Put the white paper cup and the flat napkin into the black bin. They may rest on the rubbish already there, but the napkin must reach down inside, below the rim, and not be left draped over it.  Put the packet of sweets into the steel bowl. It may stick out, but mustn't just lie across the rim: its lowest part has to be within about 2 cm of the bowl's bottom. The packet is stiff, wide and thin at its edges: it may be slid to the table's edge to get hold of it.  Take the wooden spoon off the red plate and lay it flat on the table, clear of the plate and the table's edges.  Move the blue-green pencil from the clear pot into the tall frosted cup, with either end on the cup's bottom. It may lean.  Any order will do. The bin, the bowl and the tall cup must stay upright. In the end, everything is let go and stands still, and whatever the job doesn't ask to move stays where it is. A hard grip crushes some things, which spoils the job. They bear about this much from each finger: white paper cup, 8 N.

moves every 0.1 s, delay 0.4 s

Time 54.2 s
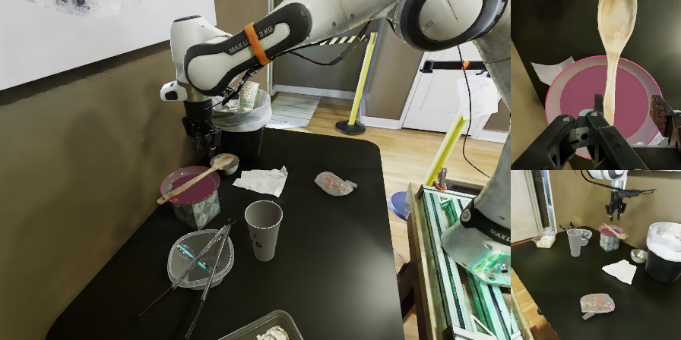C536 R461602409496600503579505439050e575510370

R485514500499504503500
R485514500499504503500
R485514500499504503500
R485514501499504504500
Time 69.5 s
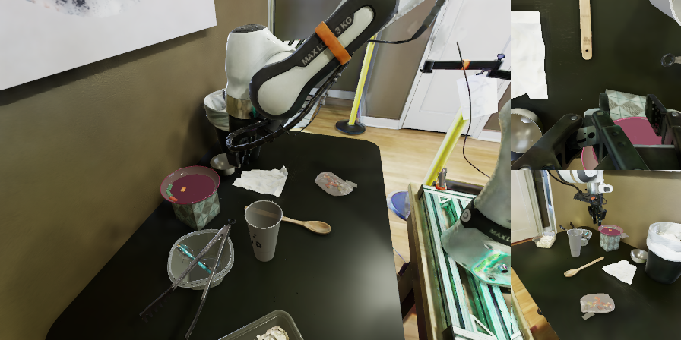C536 R489604390491599507460503409041e597485355

R472503472501502498500
R471504472501503498500
R469505468501503498500
R474505474501502497500
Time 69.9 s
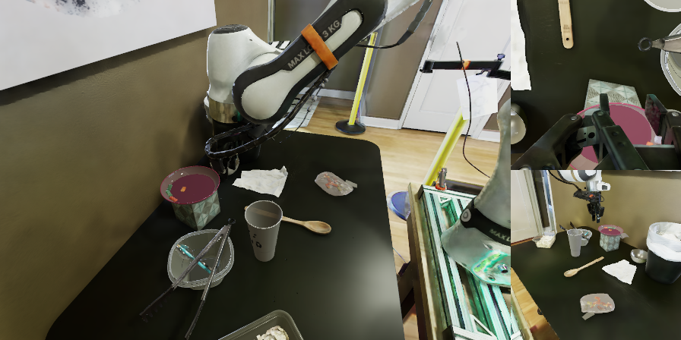C536 R480603383490599507458503409041e592488354

R473506472501502497500
R471507471502502497500
R468507467502502498500
R474507474502502498500
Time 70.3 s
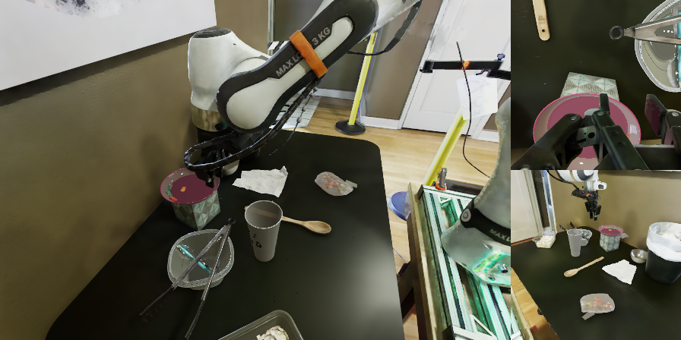C536 R472604375489599507457501410041e587491351

R474513475502502498500
R474518476502502498500
R474520476502502498500
R475529476502502498500
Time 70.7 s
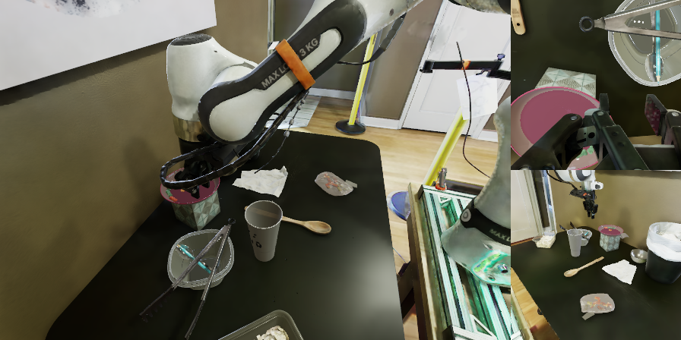C536 R464605366488599506457501410041e582496349

R476536478502502497500
R481531484503502497500
R483532488503502498500
R486530491502501498500
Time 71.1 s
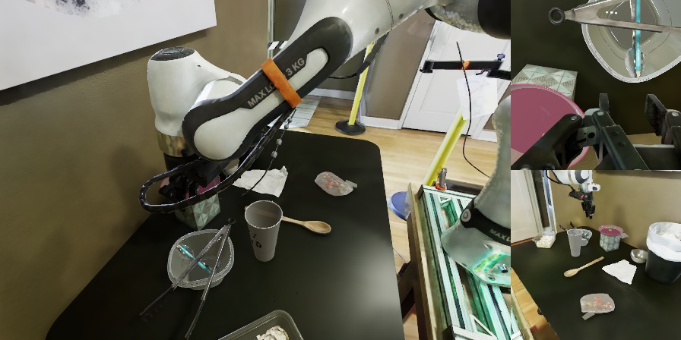C536 R457609358487599506456500410041e577501347

R487528493
R489520495
R490518495
R490515494
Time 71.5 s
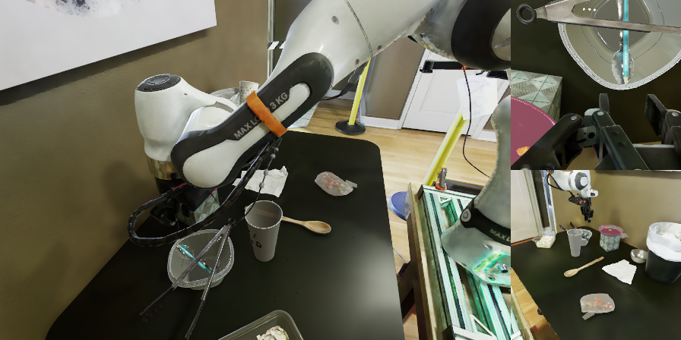C536 R453618353489599507456501410040e571508345

R491514494
R491514493
R493511494
R493510494
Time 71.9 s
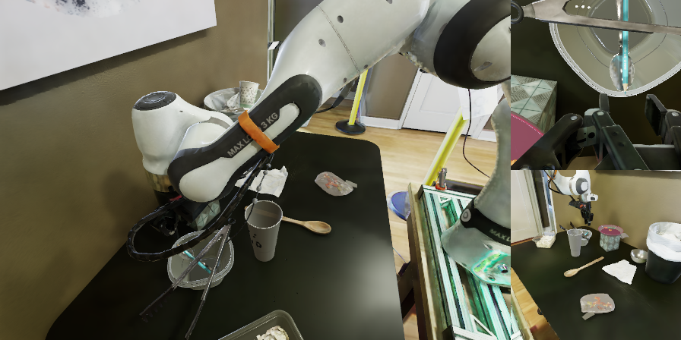C536 R452625352490599507456502410040e568513344

R493510494
R493509494
R493509494
R493509495
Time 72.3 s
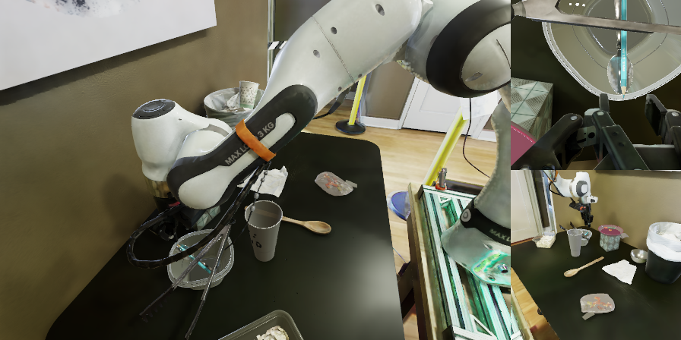C536 R451628352490599507456502410041e567515344

R494507495
R495506495
R495504495
R495503495
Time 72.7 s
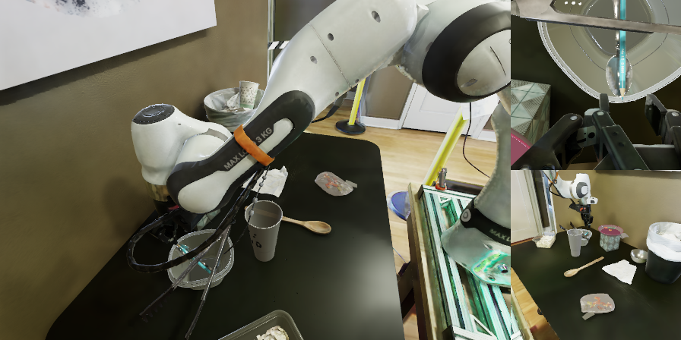C536 R450630351490599507456502410040e566517344

R495502496
R496503496
R497503496
R498503498
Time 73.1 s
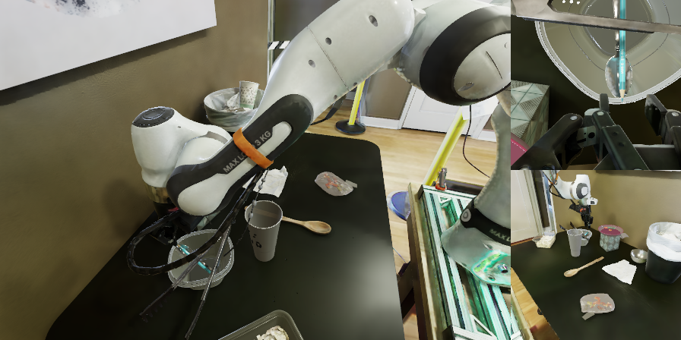C536 R450631351490599507456502410041e566518344

hold
hold
hold
R501498501
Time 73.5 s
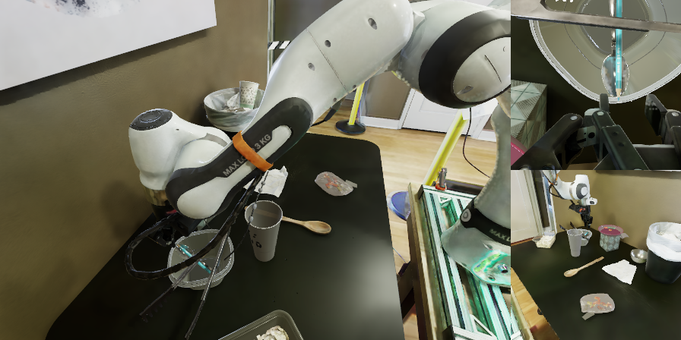C536 R449631350490599508455502411041e565519344

R502498501
R502499501
R503499501
R503499501
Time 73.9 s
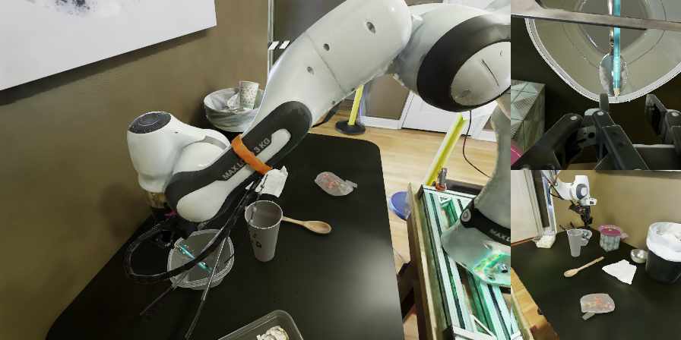C536 R448632350490599508455503411040e565519343

R503499501
R503499501
R502499500
R502499500
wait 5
R503506499501501501477
R505513499502501503477
R506519499502502503480
R505522499502502504489
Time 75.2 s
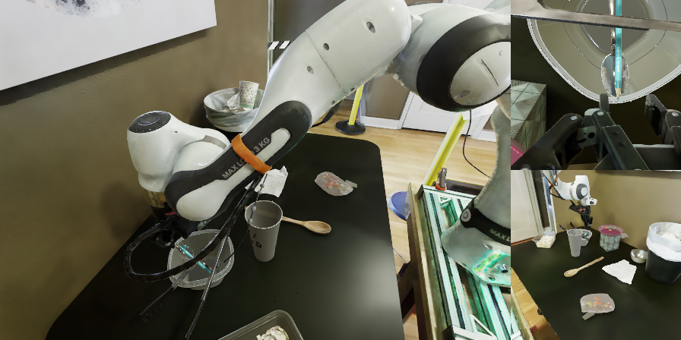C536 R449632350490599508455503411040e565519344

R503518499502501504500
R500516501502501504500
R498514502501501503500
R496513502501501503500
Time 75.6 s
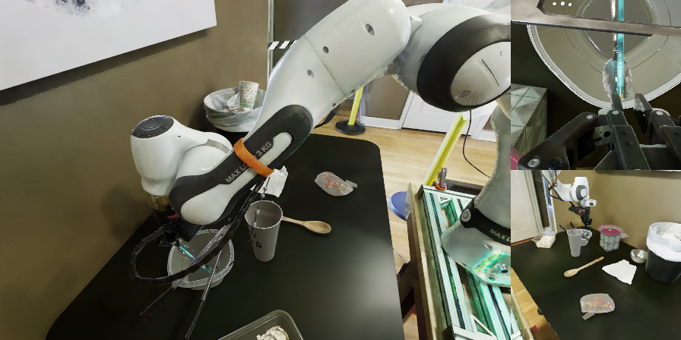C536 R450634350490599509454503411018e565519343

R495514502501501503500
R494515503501501503500
R493514503501501504500
R493514503501501504500
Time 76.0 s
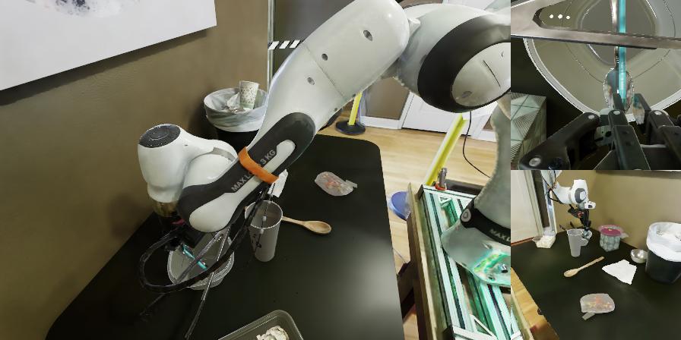C536 R451638350490599509454504411017e565520343

R492513502501501503500
R493511502501501503500
R492509502501500503500
R492507502501500504500
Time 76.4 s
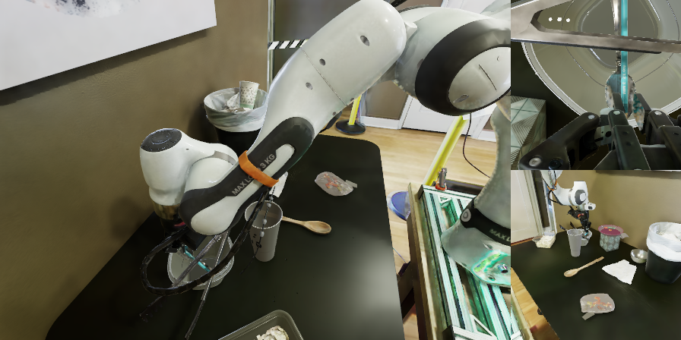C536 R452640350490599509454504411017e564521343

R491506502501500504500
R492506502501500503500
R493507502501500503500
R494507502
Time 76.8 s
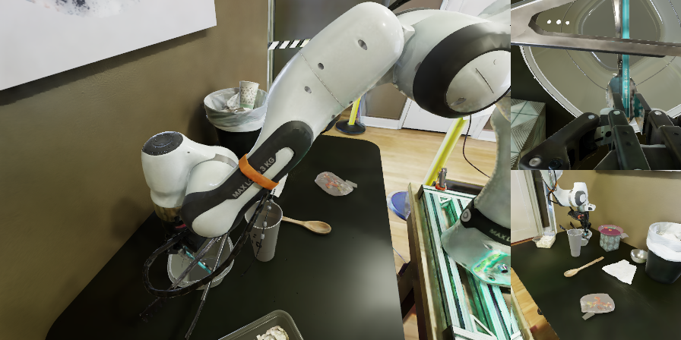C536 R452641350490599509454504412017e564521343

R495505501
R497502499
R497499499
R498498499
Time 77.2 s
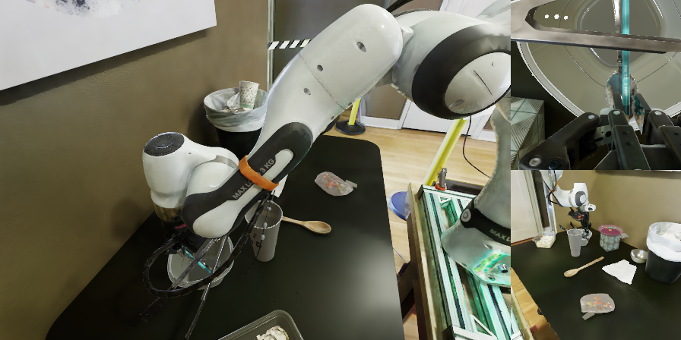C536 R451642351488599510454503411017e564522343

R499498500
hold
hold
hold
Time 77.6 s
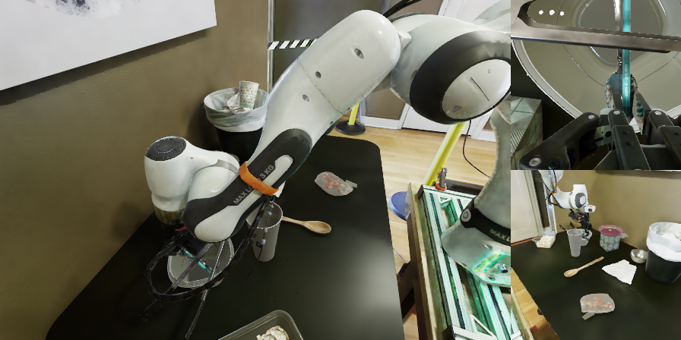C536 R450643351487599511454503411017e563523342

R501501499500501499483
R501501499500501499483
R501500499500500499486
R501500499500500499494
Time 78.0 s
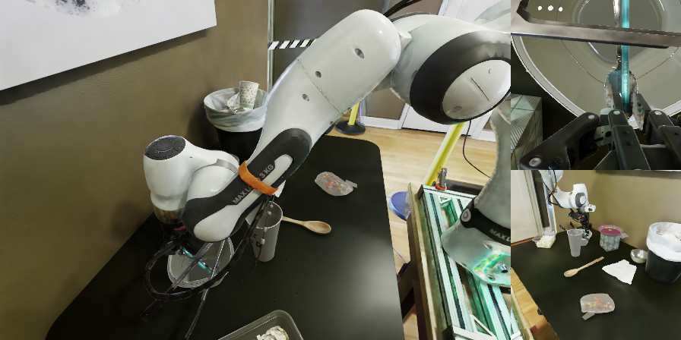C536 R450643351486598511454503411017e563523342

R501500500500500499494
R501500500500500499494
hold
hold
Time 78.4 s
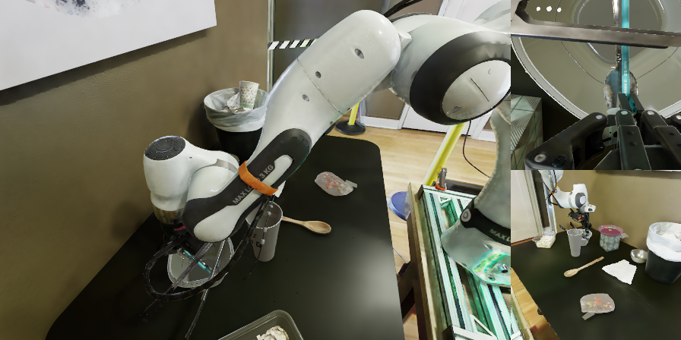C536 R450643351486598511453503412006e563523342

hold
hold
hold
hold
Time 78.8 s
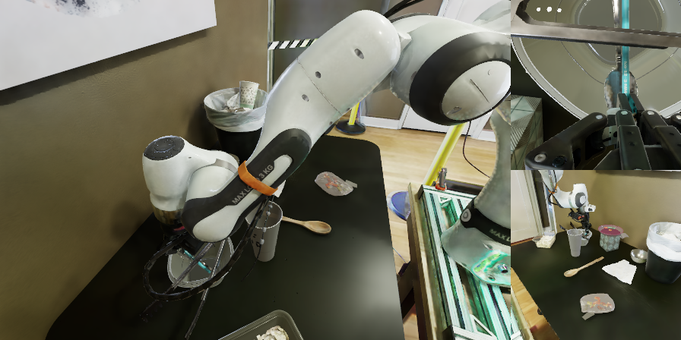C536 R450643351487599511453503412006e563523342

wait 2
R501494499500500502494
R501488498501500504494
R500480499504500510494
R499472500507500515494
R501466502510500519494
R504464503512500521494
R506459503512499522494
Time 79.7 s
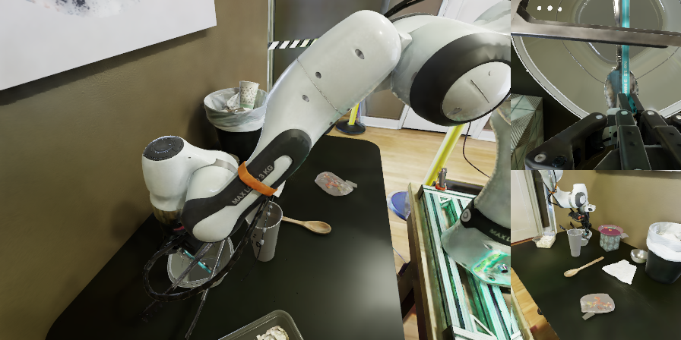C536 R449642351486598512453504412006e564523341

R508457503511499523494
R509449503509499519494
R511443502506499515494
R513437501503497510494
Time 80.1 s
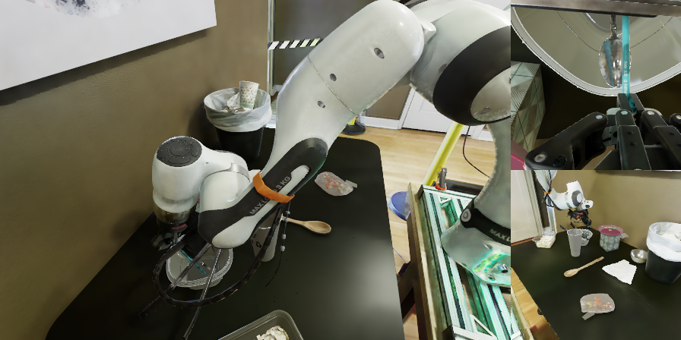C536 R444634352467592522452504412006e567518335

R515434501502495508494
R525439501500488502494
R534447499498482497494
R541457497496476493494
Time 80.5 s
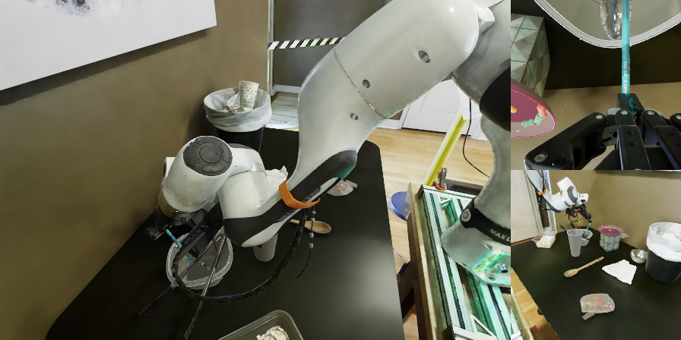C536 R441619353450581531452504413006e572512325

R544463494495472491494
R545464493496470492494
R545464491496470492494
R546466488497469494494
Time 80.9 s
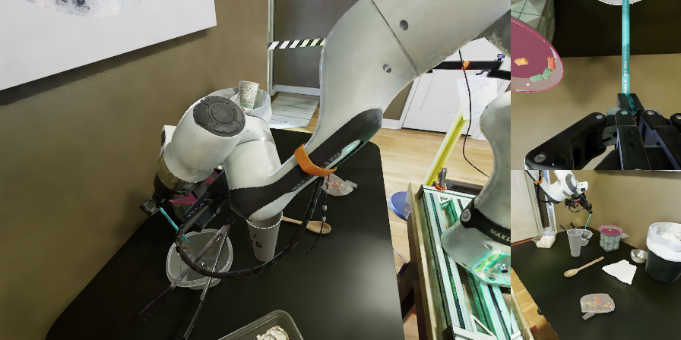C536 R442602354445579529459504409006e579502328

R546468486497469495494
R547472487498469497494
R547475490499469498494
R549480492499469500494
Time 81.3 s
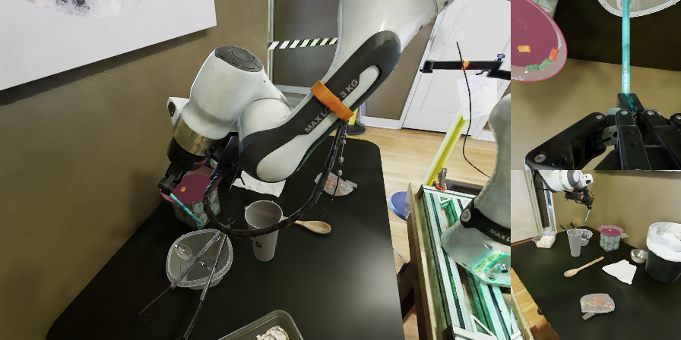C536 R450593355447584511484502401006e588491345

R549483494500470501494
R551487495500470502494
R551490496500471503494
R553494497500471505494
